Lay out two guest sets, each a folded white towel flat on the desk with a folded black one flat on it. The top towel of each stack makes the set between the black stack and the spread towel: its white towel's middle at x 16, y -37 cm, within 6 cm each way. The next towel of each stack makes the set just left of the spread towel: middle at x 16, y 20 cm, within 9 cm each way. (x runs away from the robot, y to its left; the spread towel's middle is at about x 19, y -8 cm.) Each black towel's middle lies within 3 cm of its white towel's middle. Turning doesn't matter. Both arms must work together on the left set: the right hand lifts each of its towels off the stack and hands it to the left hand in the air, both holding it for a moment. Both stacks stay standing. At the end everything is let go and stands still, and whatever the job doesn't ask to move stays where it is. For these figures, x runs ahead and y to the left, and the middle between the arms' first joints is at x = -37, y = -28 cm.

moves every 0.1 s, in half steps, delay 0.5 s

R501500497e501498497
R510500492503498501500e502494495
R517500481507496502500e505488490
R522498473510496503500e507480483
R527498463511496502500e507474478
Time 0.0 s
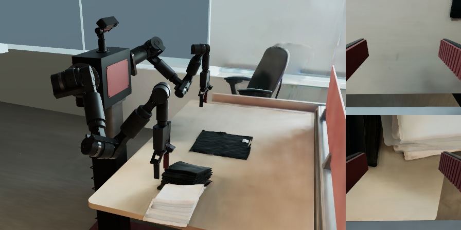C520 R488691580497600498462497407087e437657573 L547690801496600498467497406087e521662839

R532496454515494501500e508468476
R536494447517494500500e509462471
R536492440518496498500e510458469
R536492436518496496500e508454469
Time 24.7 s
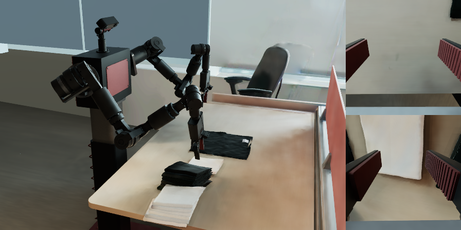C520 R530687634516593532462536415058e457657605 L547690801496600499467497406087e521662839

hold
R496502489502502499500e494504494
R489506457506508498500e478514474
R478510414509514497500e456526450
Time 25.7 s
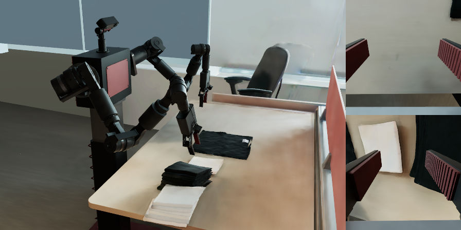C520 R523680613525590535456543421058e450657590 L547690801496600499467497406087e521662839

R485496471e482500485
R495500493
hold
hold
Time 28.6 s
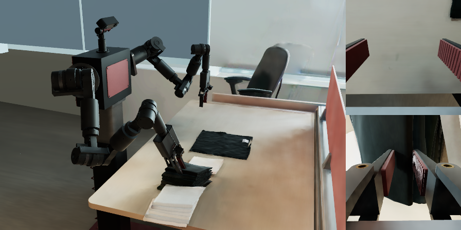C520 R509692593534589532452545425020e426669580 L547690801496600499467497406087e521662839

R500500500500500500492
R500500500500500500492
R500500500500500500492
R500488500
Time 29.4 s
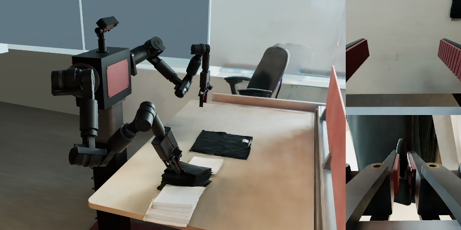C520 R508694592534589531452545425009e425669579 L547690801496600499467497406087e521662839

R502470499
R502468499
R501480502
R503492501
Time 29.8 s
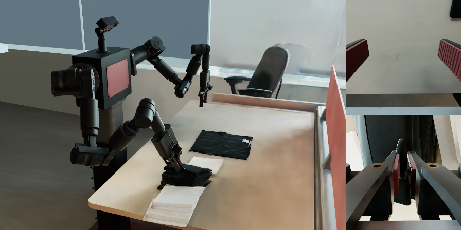C520 R508689592534589532451545425009e427667578 L547690801496600499467497406087e521662839

R500500500e495496491
Re495498491
hold
hold
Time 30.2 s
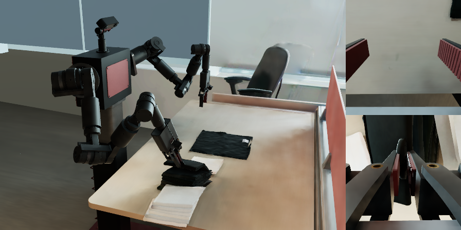C520 R508684592534589531451545425009e430665577 L547690801496600499467497406087e521662839

hold
R509474514503498501492e526486501
R524418542503494503492e582452509
R532370559501492502492e620420514
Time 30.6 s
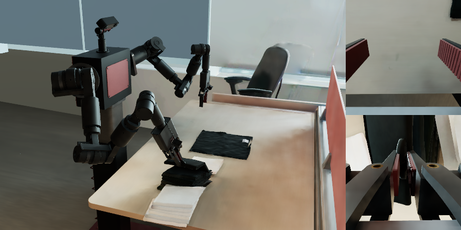C520 R508683591534588531451545425009e430664576 L547690801496600499467497406087e521662839

R525382546500492500492e598424514
R512440521e547460506
R504484505
hold
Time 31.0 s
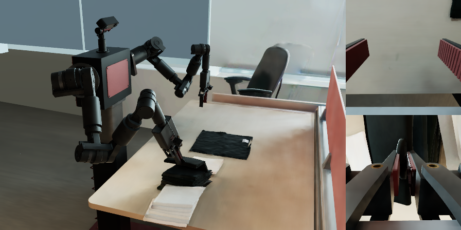C520 R510677595532589534451546426009e436660577 L547690801496600499467497406087e521662839

hold
hold
hold
hold
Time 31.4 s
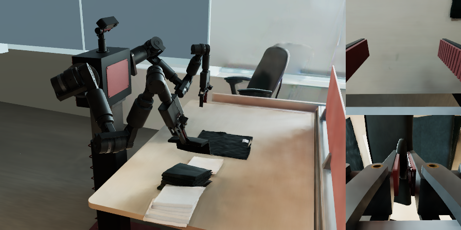C520 R513662601531589534454546424009e449651578 L547690801496600499467497406087e521662839

R511506513503500501492e504504511
R544522550510496503492e517510536
R580546599517492505492e534514571
R601568646518486508492e545512601
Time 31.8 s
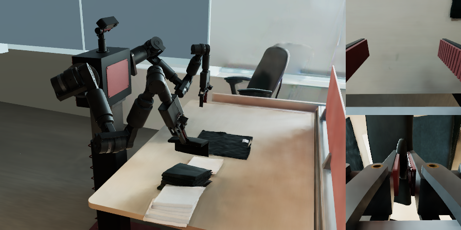C520 R513662601531589534454546424009e450651579 L547690801496600499467497406087e521662839

R600584683513480512492e550504620
R582592700505476513492e547494625
R558588692497474510492e538488618
R532574661491476505492e526486597
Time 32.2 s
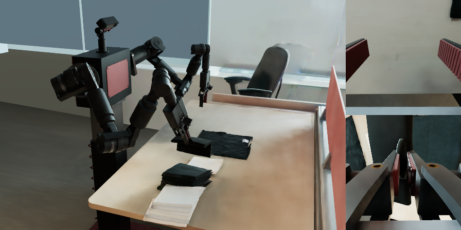C520 R522667610529587540455549425009e453652587 L547690801496600499467497406087e521662839

R514546603492482503492e516488562
R503518544496492501492e508492527
R501502508
hold
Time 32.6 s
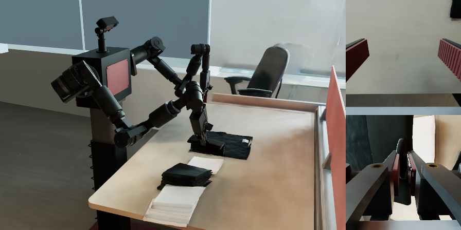C520 R540685647515587547463549421009e461652607 L547690801496600499467497406087e521662839

hold
hold
R497506491
R493512481
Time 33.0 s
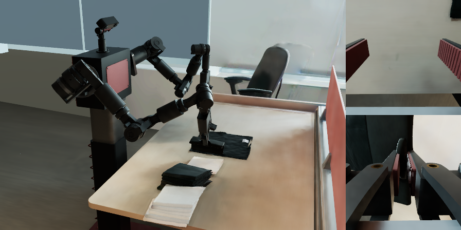C520 R541691661510589545468546417009e463651617 L547690801496600499467497406087e521662839

R491516476
R491514476
R491514476
R491514476
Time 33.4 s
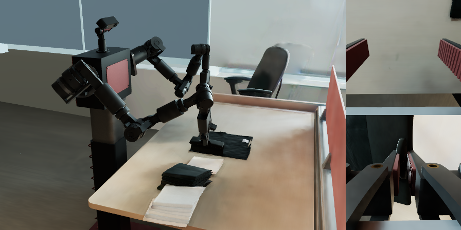C520 R541691660510589545469546417009e463651617 L547690801496600499467497406087e521662839

R491516476
R493512479
R493514479
R493516479
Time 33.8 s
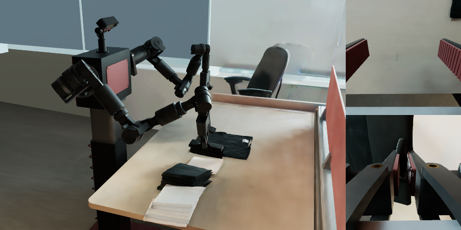C520 R539695655510589545468546417009e461654614 L547690801496600499467497406087e521662839

R492518477496500501492
R491518476
R493518475
R491518476497500503492
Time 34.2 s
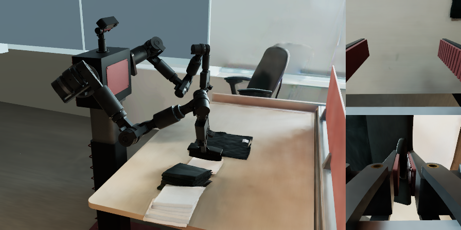C520 R538697651510589545469546417009e459655612 L547690801496600499467497406087e521662839

R492518477
R495512485
R497516491494500502492
R497524492489500504492
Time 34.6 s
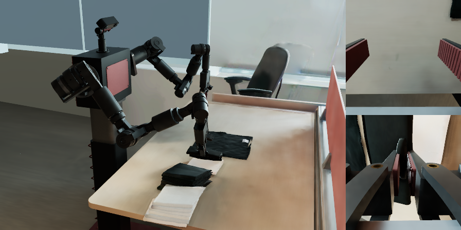C520 R536700646510590543469544416009e458657609 L547690801496600499467497406087e521662839

R497528491485500505492
R497528492485500505492
R497526492486500503492
R497518497491500503492
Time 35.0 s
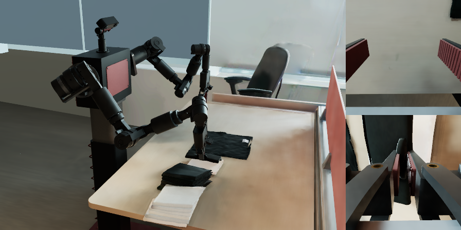C520 R535703643508591541468542415009e457657608 L547690801496600499467497406087e521662839

R501508502496500501514
R502502506500500500508
R501498508500500500517
R504496511500500500511
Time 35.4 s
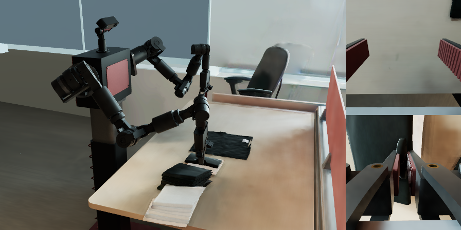C520 R534709641505595531466531411009e457657609 L547690801496600499467497406087e521662839

R505488513500500500525
R505478513500500500519
R507476514500500500513
R505476515500500500520
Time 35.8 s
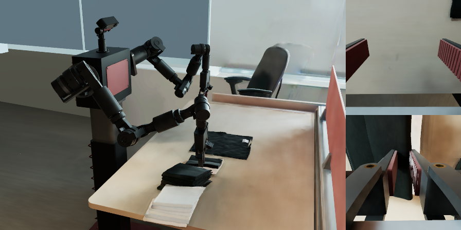C520 R535710641505595530466530411018e458656610 L547690801496600499467497406087e521662839

R505474515500498500519
R505474515500498500514
R503486508
R501496502
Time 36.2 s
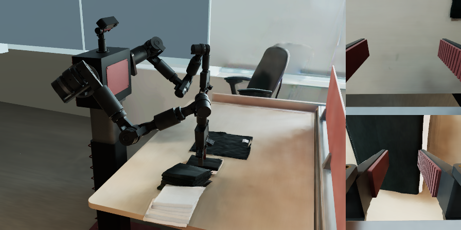C520 R536706644505595530466530411041e460654611 L547690801496600499467497406087e521662839

hold
hold
hold
R496470455502500499500e502492471
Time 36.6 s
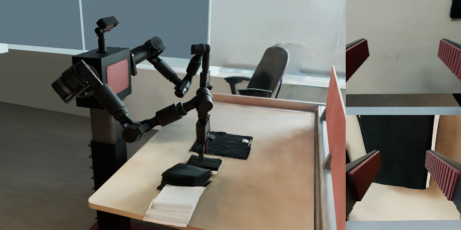C520 R537702647505595530467530411059e462652612 L547690801496600499467497406087e521662839

R480396356507500495500e506468411
R460334287507498491500e507444366
R457350322503498490500e501444385
R478426416500500494500e499470445
R496482478
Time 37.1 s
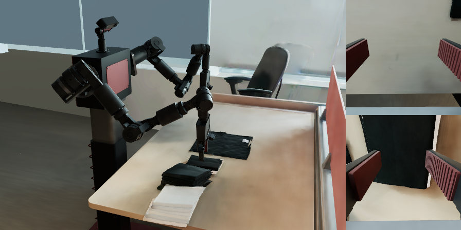C520 R536700645504595531467530411059e462650608 L547690801496600499467497406087e521662839

hold
hold
hold
R500504489e498500494
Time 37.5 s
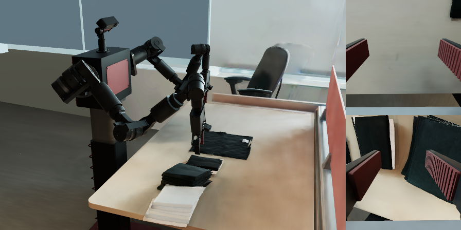C520 R529674613509594533470535411059e463643592 L547690801496600499467497406087e521662839

R500514460503498501500e492496477
R496528417504496505500e483488453
R492538377506496504500e475478430
R483540347508498504500e466472417
R472538327509500501500e459462410
R462530318508502497500e455454410
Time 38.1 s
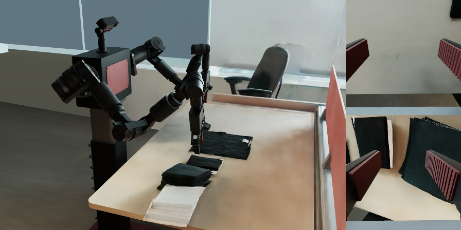C520 R529676610508594534472535411059e462641587 L547690801496600499467497406087e521662839

R453520317506502494500e452448415
R447510328505502490500e453444423
R445502348504504488500e455446435
R450494371502506489500e462448448
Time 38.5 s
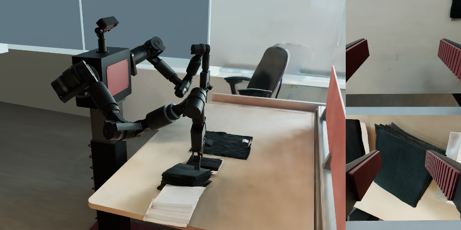C520 R526684581505592540476540411059e456636574 L547690801496600499467497406087e521662839

R461492403501506491500e474456463
R475494443e486470479
R490496478e495486491
R498498494
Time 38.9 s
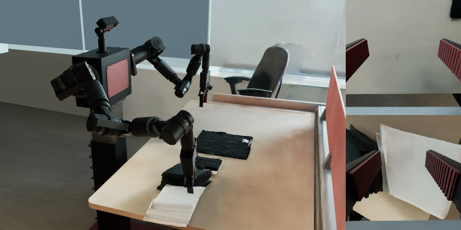C520 R515686544513589543481545413059e447625558 L547690801496600499467497406087e521662839

hold
hold
hold
hold
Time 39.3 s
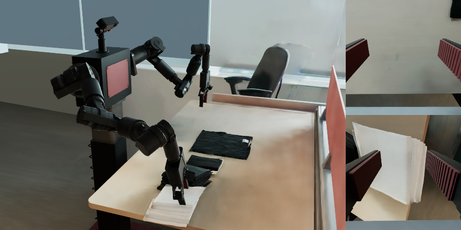C520 R511686534516589543481546413059e443620553 L547690801496600499467497406087e521662839

R494508506500500500485
R488514515500498500485
R483520517500498500489
R483520517
R483522517
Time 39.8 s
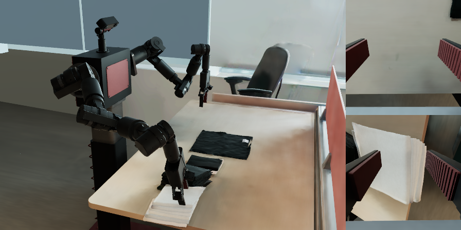C520 R511685534516589543481546413059e442621553 L547690801496600499467497406087e521662839

R483522517
R486516514
R486516514500498500491
R486518515500498500491
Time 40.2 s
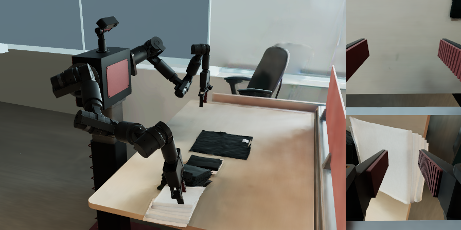C520 R508688536516589543481546413042e439627553 L547690801496600499467497406087e521662839

R485522516500500500493
R485522516
R488516513
R495516508
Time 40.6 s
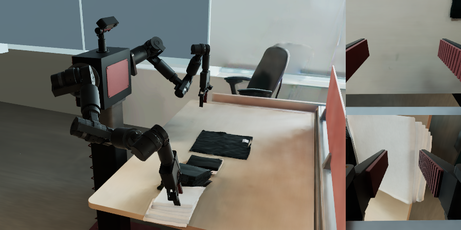C520 R505692539516589543482546413040e435634553 L547690801496600499467497406087e521662839

R498516505
R499516503
R499516503
R499512496500500500492
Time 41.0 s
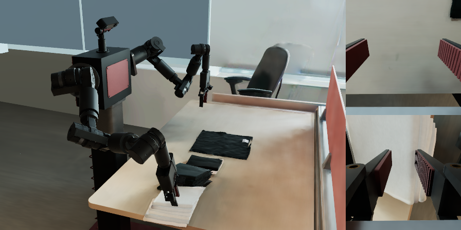C520 R503696542516589543482546413031e432639554 L547690801496600499467497406087e521662839

R497506492500500500492
R498504490500500500485
R498506490500500500492
R498508490500500500488
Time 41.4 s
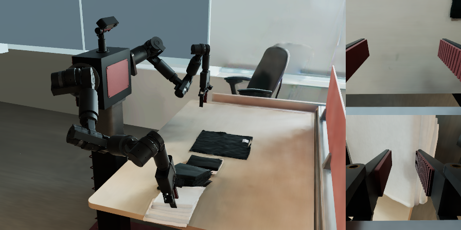C520 R502698543516589543481546413031e431641555 L547690801496600499467497406087e521662839

R497508491500500500493
R498506494500500500488
R499502498500500500491
R500500500500500500492
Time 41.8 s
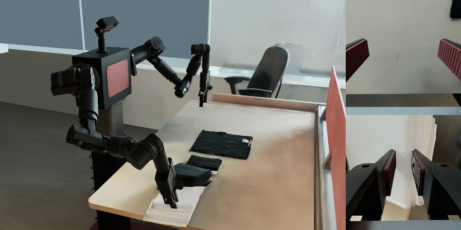C520 R502700542516589544482546413015e431641555 L547690801496600499467497406087e521662839

R499500498501500502492
R499500498
R500488500
R500478500
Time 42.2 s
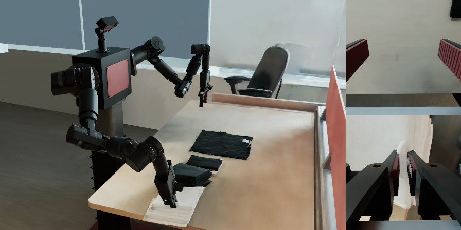C520 R502701541517588544483546413009e431641555 L547690801496600499467497406087e521662839

R500472500
R500468500
R500468500
R502470499
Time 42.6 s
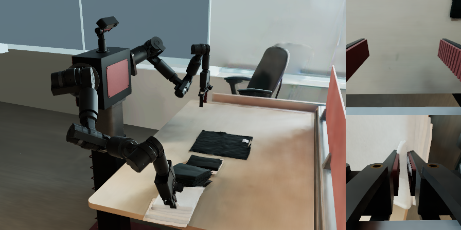C520 R502700541516588544482546413009e432640554 L547690801496600499467497406087e521662839

R502470499
R502480499
R502492499
hold
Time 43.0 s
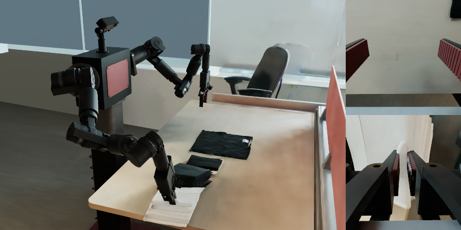C520 R501695540515589544482546413009e432638553 L547690801496600499467497406087e521662839

hold
hold
hold
hold
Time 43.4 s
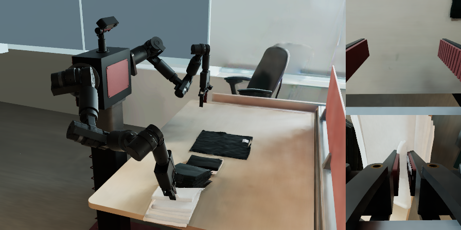C520 R501691540515589544482546413009e433636553 L547690801496600499467497406087e521662839

hold
R500488500
R499476503
R501470502
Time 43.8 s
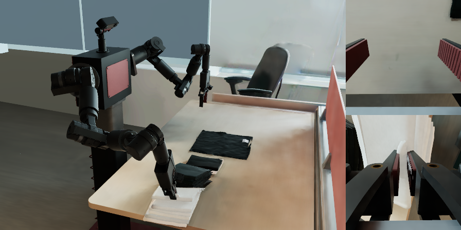C520 R502691540516589544482546413009e433636553 L547690801496600499467497406087e521662839

R501470502
R503470501
R503470501
R502482499
R500482500
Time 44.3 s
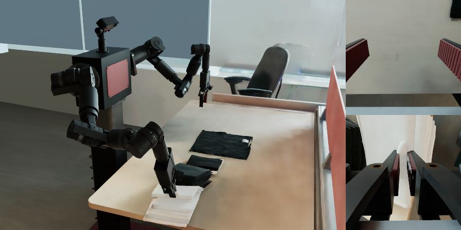C520 R501687541515589544482546413009e433635552 L547690801496600499467497406087e521662839

R501476502
R501470502
R501468502
R503470501
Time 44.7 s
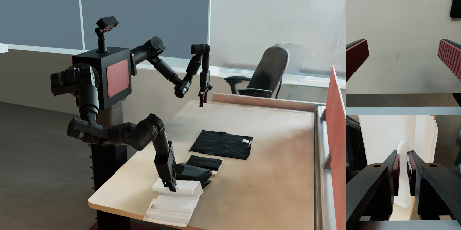C520 R502682541515589544482546413009e434632552 L547690801496600499467497406087e521662839

R503470501
R500482500
R500494500
hold
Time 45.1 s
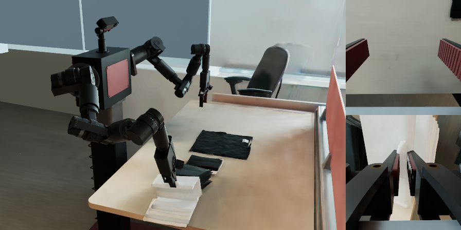C520 R501677541515589544482546413009e435630551 L547690801496600499467497406087e521662839

hold
hold
R505498507500502500492e501506504
R518490526503506501492e512508510
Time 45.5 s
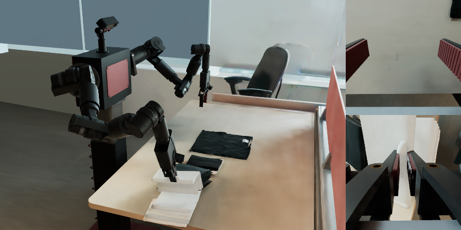C520 R502673541516589544482546413009e436628551 L547690801496600499467497406087e521662839

R533478552503510503492e529510521
R547466577506514504492e544512535
R555454595506516506492e556510544
R559444606506518506492e563504552
R559434611506518504492e565498557
R555428612505518502492e565494562
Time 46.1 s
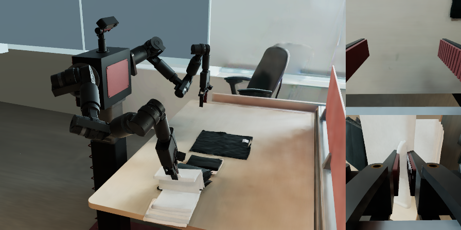C520 R505670546517588544476547415009e439629553 L547690801496600499467497406087e521662839

R548428604503516501492e562488561
R537434591503514501492e551484554
R525446570503510501492e538486541
R516466543502504499492e525490527
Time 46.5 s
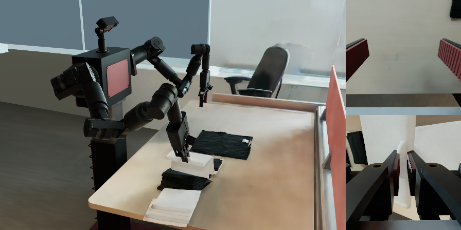C520 R516660567518587546460549423009e450629563 L547690801496600499467497406087e521662839

R507486519e510498511
R501498504
hold
hold
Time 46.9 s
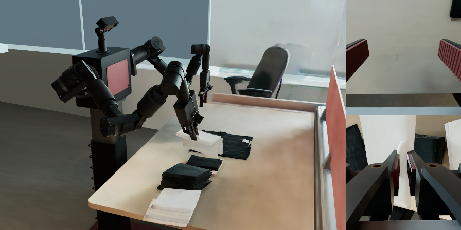C520 R524647585522586546451550429009e460628572 L547690801496600499467497406087e521662839

hold
R508502505500502500492e502502506
R526508518503510503492e511504517
R549516542508518505492e519508536
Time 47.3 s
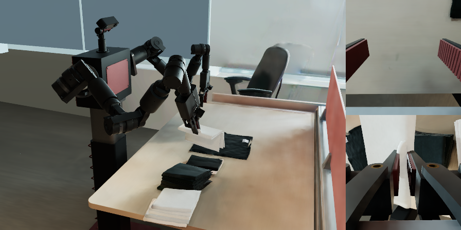C520 R525645587522586546450551429009e462627575 L547690801496600499467497406087e521662839

R570520566512522509492e528508554
R587524588515526512492e536506570
R597526612515530514492e539504586
R603528633514532514492e538502601
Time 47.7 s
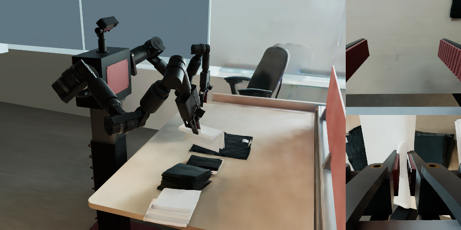C520 R527646588523586546448551432009e464627577 L547690801496600499467497406087e521662839

R602524655512532515492e538496612
R598518671510532516492e533488620
R589512683509530514492e528480624
R577504689506526511492e519476625
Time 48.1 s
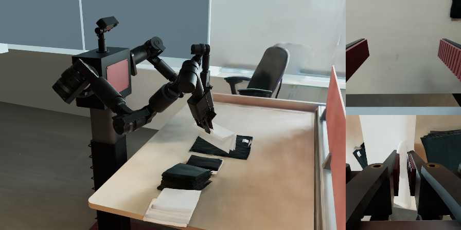C520 R544651604526583549430551450009e470628590 L547690801496600499467497406087e521662839

R562496690503524508492e510472622
R547488685501522504492e501470616
R534484673501518502492e496470606
R523482653500514500492e490470591
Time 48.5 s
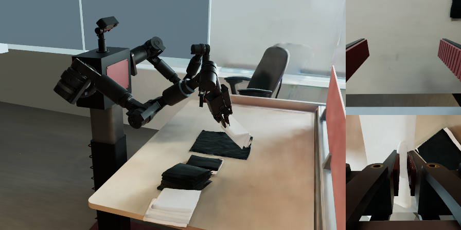C520 R564655637529582549414545475009e476626612 L547690801496600499467497406087e521662839

R514480627499512496492e488476574
R506484593499508496492e488484555
R501490557e493488532
R500494523e498492511
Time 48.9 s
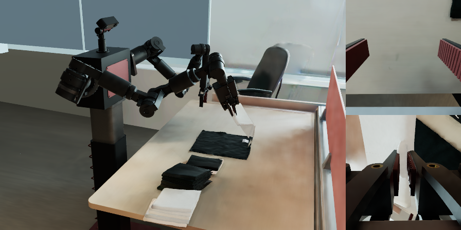C520 R576653677535583544409541494009e477620637 L547690801496600499467497406087e521662839

R501498504
hold
hold
hold
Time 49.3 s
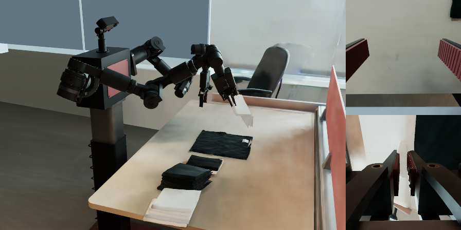C520 R577651693538583542409542498009e476617647 L547690801496600499467497406087e521662839

L503500484496498499500e499502496
L513498442480494499500e498508482
L526490384463488496500e494516466
L540476335446482498500e492520448
